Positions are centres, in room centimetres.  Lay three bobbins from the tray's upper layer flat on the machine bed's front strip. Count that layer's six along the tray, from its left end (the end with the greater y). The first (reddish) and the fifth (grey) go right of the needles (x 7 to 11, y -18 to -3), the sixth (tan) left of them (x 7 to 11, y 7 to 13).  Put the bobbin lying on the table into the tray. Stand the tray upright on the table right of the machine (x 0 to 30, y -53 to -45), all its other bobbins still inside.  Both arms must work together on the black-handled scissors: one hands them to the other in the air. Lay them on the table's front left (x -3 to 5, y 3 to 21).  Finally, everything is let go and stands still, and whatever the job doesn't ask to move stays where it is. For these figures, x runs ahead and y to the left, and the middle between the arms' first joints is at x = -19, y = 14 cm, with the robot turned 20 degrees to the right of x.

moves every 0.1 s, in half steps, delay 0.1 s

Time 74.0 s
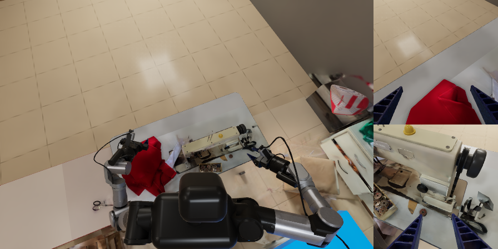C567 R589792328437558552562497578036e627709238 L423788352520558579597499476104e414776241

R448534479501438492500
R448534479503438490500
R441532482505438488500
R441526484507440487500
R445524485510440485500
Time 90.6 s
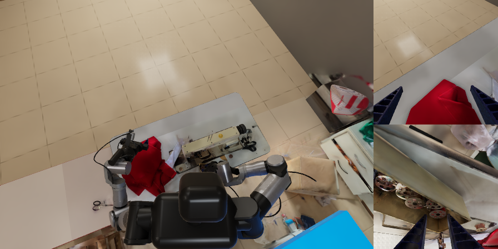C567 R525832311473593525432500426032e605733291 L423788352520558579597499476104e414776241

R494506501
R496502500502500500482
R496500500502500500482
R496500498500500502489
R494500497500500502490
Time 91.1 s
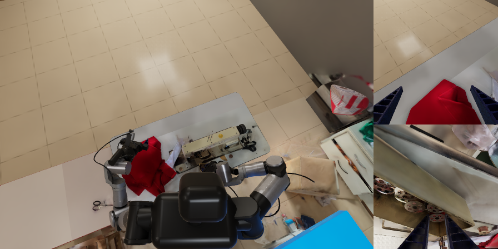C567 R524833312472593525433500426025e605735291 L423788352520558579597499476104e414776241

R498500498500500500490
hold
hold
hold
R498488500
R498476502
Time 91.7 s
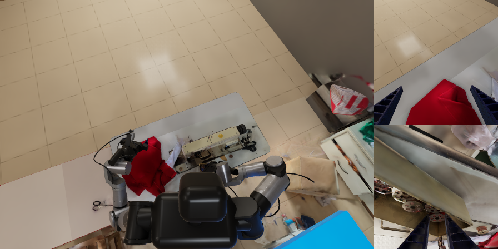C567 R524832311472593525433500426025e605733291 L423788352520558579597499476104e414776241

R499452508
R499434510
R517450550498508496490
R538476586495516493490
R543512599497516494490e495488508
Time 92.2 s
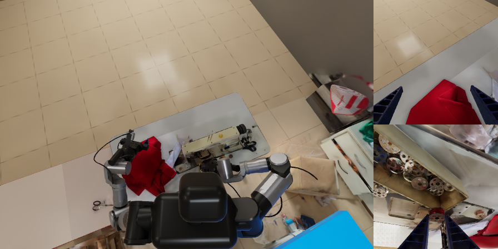C567 R528823321477594523428499431025e605728293 L423788352520558579597499476104e414776241

R534538584499514494490e487516507
R518558546498510496490
R504560524
R503548506
R506530503
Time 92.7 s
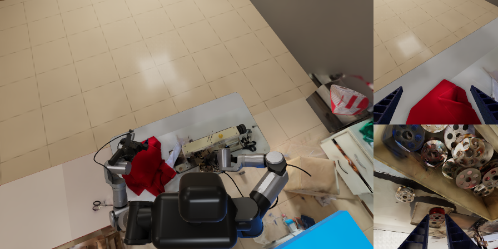C567 R530834330480595524424500434025e602730295 L423788352520558579597499476104e414776241

R504514502
R502508500
R502504502500500500514
R500504500500500500513
R502502500500500500510
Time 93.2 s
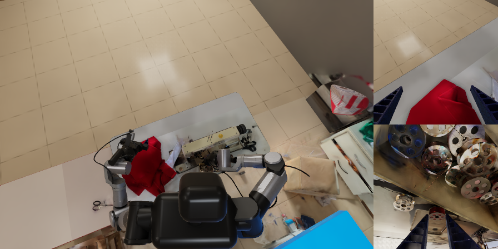C567 R531836330480595524425500434036e601732295 L423788352520558579597499476104e414776241

hold
hold
hold
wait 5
R507470493
R513440485
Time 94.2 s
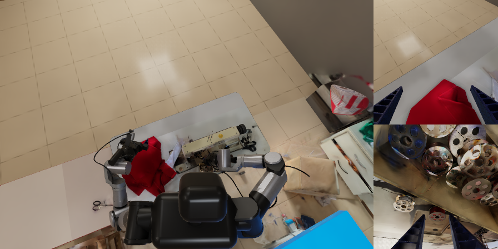C567 R532834329480595523424500435037e604730293 L423788352520558579597499476104e414776241

R547440491500508500500
R581458494498518500500
R609480499496526498500
R609494499496526500500
R614502501496526498500e544478440
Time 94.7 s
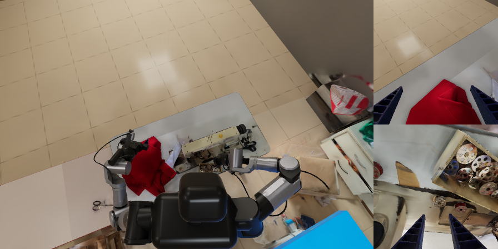C567 R553825328485596524415500447037e614719284 L423788352520558579597499476104e414776241

R616502503496528498500e538480441
R600500504496526500500
R586500504498520498500
R546500502500510498500
R514502499
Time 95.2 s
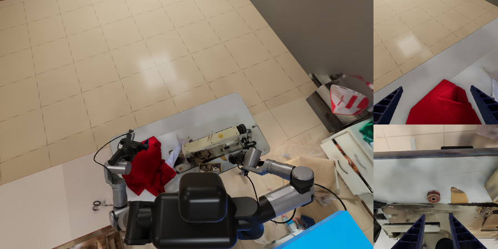C567 R576825329491597524407501464037e621715274 L423788352520558579597499476104e414776241

R496500500
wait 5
R496518504
R493538507
R497546508
R499544508
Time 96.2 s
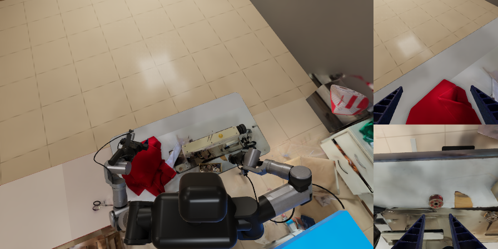C567 R574831330491596525407500464037e620718276 L423788352520558579597499476104e414776241

R501532508
R502524504
R502514504
R502508500
R502504500498500500477
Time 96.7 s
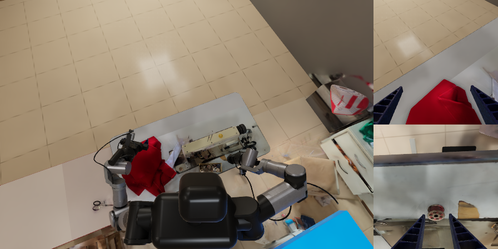C567 R574836331491596525407500464037e618722278 L423788352520558579597499476104e414776241

R502502500498500500477
R502500502500500500486
R502500502500500500490
R502500500500500500490
R502500500500500500490
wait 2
R500468500
R500436500
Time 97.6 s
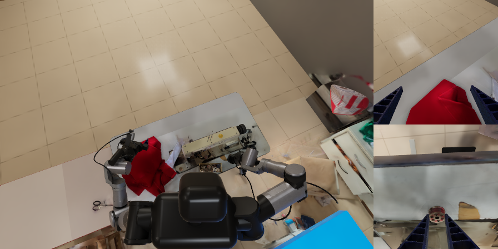C567 R575835331491597523407500464025e618720278 L423788352520558579597499476104e414776241

R471422483500486498490
R445424465498472498490
R417452444494458499490
R410478435494452497490
R405494426492450495490
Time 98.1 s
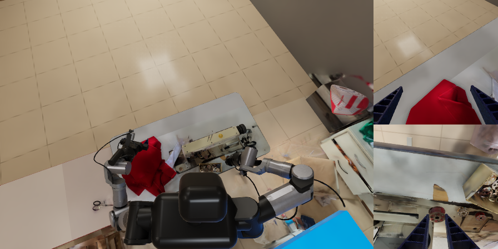C567 R561821321488598518419501441025e619714277 L423788352520558579597499476104e414776241

R404494428492450495490e479534532
R436518454496466498490e484546523
R466544477498486502490
R493546491
R498536496
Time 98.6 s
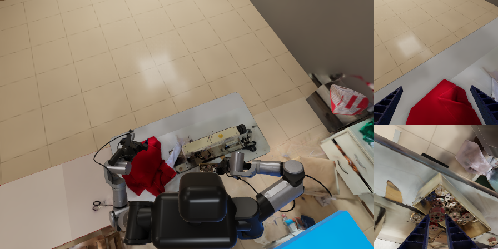C567 R548826311486598511436500423025e615722283 L423788352520558579597499476104e414776241

R500532498
R500532496
R500520496
R500510498
R498504500500500500514
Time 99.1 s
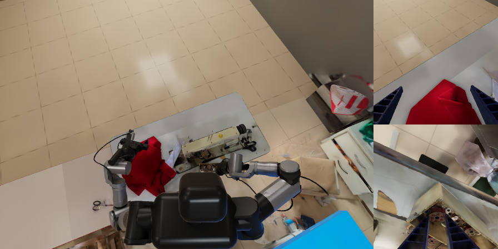C567 R548832311487598511436500423026e614726283 L423788352520558579597499476104e414776241

R498502498498500500507
hold
hold
hold
hold
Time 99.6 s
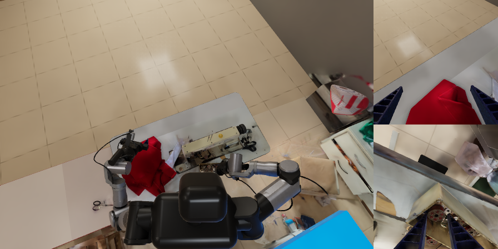C567 R548832311487599511436500423032e615724283 L423788352520558579597499476104e414776241

hold
R502470502
R502438502
R536438520502502500500
R571456533502504500500
R602478546500510498500
R606492548500512498500
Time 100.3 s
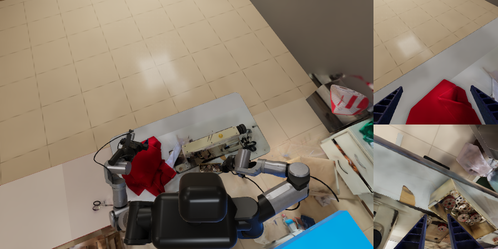C567 R560821316487599510435499424032e619715278 L423788352520558579597499476104e414776241

R612502551500512496532
R610506551498510498532e513498473
R612508551498512498521e510506481
R612508551498514498500
R612508551500512496500
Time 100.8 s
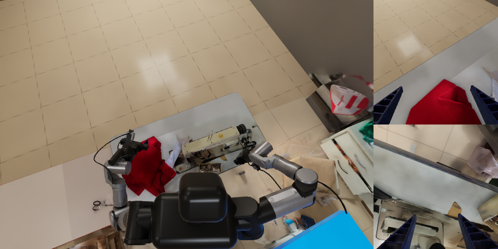C567 R587822328489599509429499430064e621713273 L423788352520558579597499476104e414776241

R611510553500512496500
R608512549498510498500
R608510551498512498500
R596508544500512498500
R581506536500508498500e488542517
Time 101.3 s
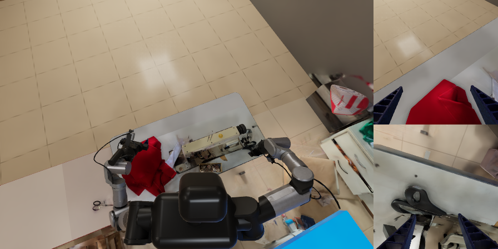C567 R614825341492599509424500435064e620718275 L423788352520558579597499476104e414776241

R544504518e493530507
R513502507
hold
hold
hold
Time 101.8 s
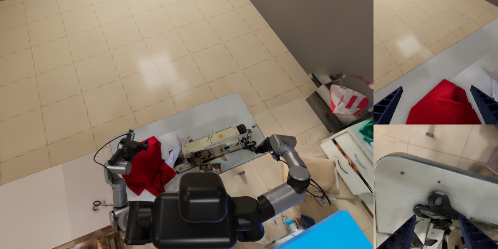C567 R618825343493599509423500437064e618723277 L423788352520558579597499476104e414776241

hold
R496520502
R489540505
R488548503
R496546504
R500534502
R500524500
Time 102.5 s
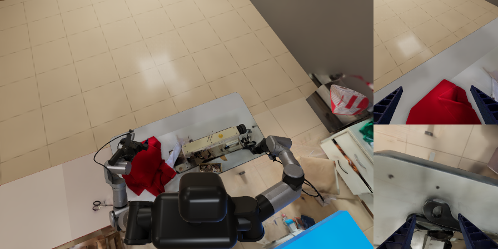C567 R616835344492599509423500437064e616728280 L423788352520558579597499476104e414776241

R502514500
R500510500
R500502500500502500460
R498500500500502502460
R500498500500500500469
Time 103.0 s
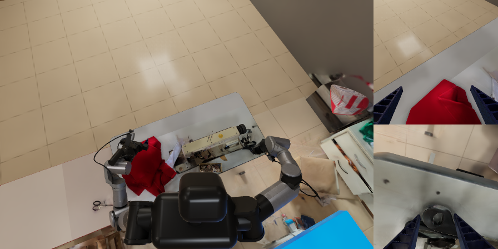C567 R616837344492599509422500437044e615731280 L423788352520558579597499476104e414776241

R502498500500500500477
R500498502500500500477
R500498500500500500477
hold
R502484482 L514502481492486497460
R504468462 L528506461485472492460
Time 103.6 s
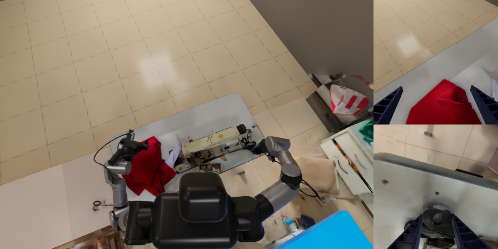C567 R616835342492599510422500438044e617726277 L424789350514561578599497485081e417777243

R480458442 L554506443477464490460
R446454432500496500490 L559508431473456487471
R415452440500492502490 L569500430473454487483
R406454451498492502490 L567502428473454487494e440464560
R397460460500494502490 L569502430473454487500e292336612
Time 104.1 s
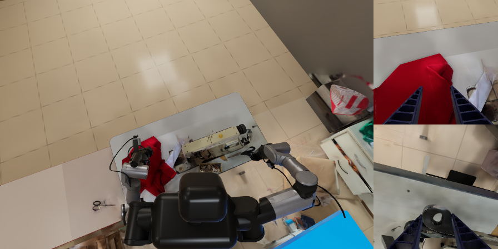C567 R604824329493599509423500437044e623715269 L437791335496576565596486523043e421776251

R400468458 L558512415467448491500e283254666
R396482456500494502490 L557522393457434490500e346226702
R396490456500494502490 L541532367447418491500e411214714
R394496453e499524506 L520540353440400492500e467252694
R390498453e497536514 L505540350438386494500e508296666
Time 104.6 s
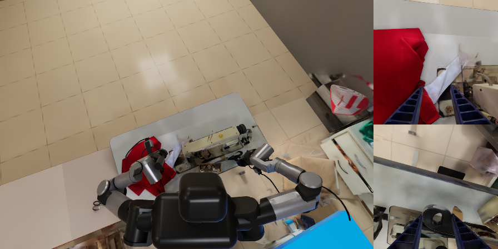C567 R577820318493599510423501436044e623713270 L460792323499589546587477545043e403752275

R390498453 L504536358440378494500e533352632
R392498453 L517530371444378493500e547402599
R394498455500494502490 L537528391453386485500e545444571
R394498457500494502490 L561526411462398478500e540478544
R394498455 L579528435472416473500e528504521
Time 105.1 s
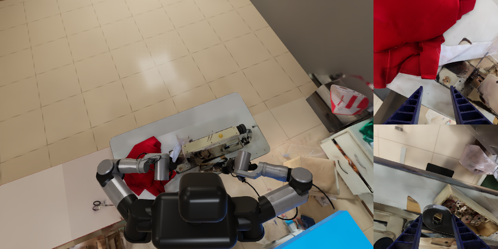C567 R553820308493599509424500435044e617724277 L468798303492599512536491593043e407739290

R394496455e449578549 L580528460485434470500
R394496455e437578552 L575528475493446471500
R394498455 L574528479497450470500
R411498463500494500490 L576528481497452470500e505532486
R427498469 L573528477497452472500e508534485
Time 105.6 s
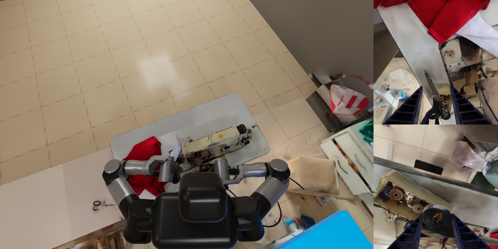C567 R528819297492599508425500433044e604739289 L489805296516598507481496598043e411747290

R461498486e458494538 L552530485498468482500
R486500495e483468530 L536532485497482488500
R504500504 L515520495499490494500
L505508494
hold
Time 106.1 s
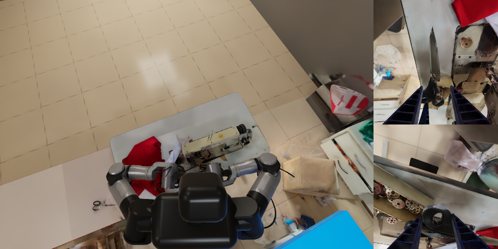C567 R523819295492599509426500433044e596740296 L497810294524596510464500593043e412753286

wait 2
L504518502500502500500
L508536505500504500500
L510544501
L510540501
L506530499
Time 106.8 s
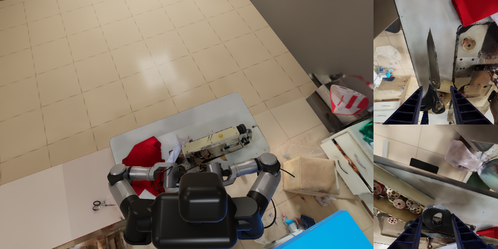C567 R523819295492599509426500433044e596740296 L498817296525596510465499594043e413755285

L504520500
L504512500
L504508498
L502504498498500500460
L500500498498500500460
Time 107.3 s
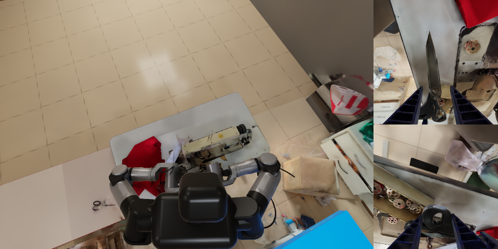C567 R523819295492599509426500433044e596740296 L499820296524597509465500594029e414757284

L500498500500500500471
L500498502500500500483
L500498502500500500483
L500498502500500500483
R500500500500500500523
R500500500500500500523
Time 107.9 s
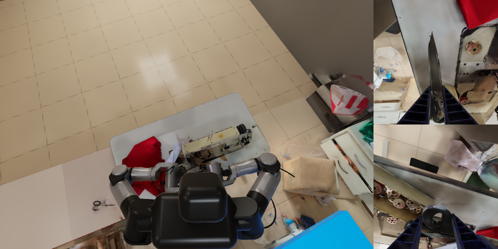C567 R523819295492599509426500433055e596738296 L499820296524597509465500594019e414757284

R502500500500500500518
R502498500e494464520
R502484500498494500500e491440529 L488514495
R508468505496486496500 L477528492
R519476514500472500500 L450524479
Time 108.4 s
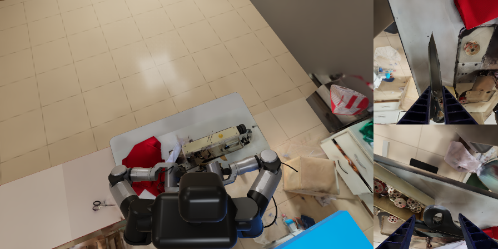C567 R525816296493600506432500427065e599731297 L495823295525597509465500594019e409756281

R528490525503460506500 L432510475500498502490
R540504526503456508500 L436520476
R539508530503456510500 L450536479e455496443
R537512532503456508517 L470552483e477514450
R533514531503456508517 L487560493
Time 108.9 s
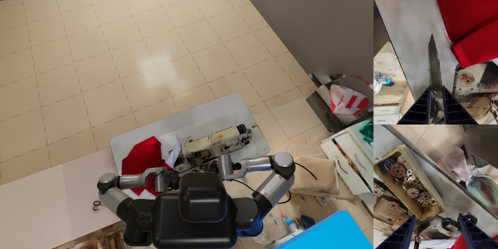C567 R532817302484599505466499406072e608722292 L483830291524597510465499594019e401754272

R529516533503456506510 L498548496
R529520537503458506500 L499534494
R521516532501466506500 L502518496
R519514530502474504500 L500510496
R508506519502488502500 L501504494498498498521
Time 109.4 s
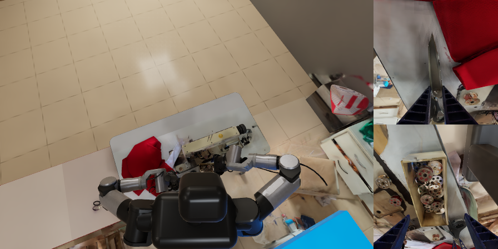C567 R538821309478597499504500400082e611718289 L483837291524597510464499593019e401757269

R501502510 L501504494498498500521
R496498502 L500502498500500500517
R498498502 L502502498
R498498504
R498498504 L498502496
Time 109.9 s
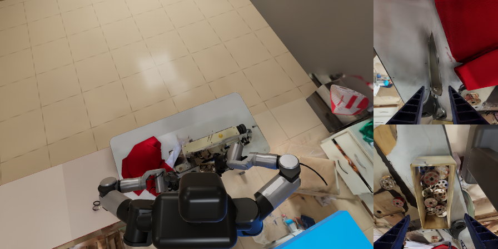C567 R539821310478597499504500400082e611718289 L483837291524596510464500593038e401757268

hold
hold
hold
hold
hold
L494472497500500500533
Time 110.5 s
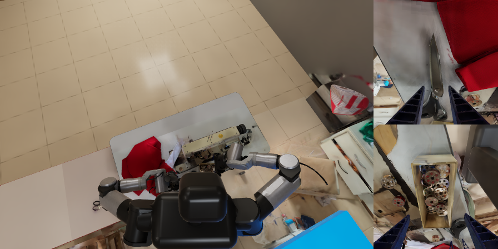C567 R539821310477597499504500400082e611718289 L483837291524597509464500593038e399755269

L486446495500500500533
L482416498502500500520
L478400496
L482406498e476460502
L486422499e482468500
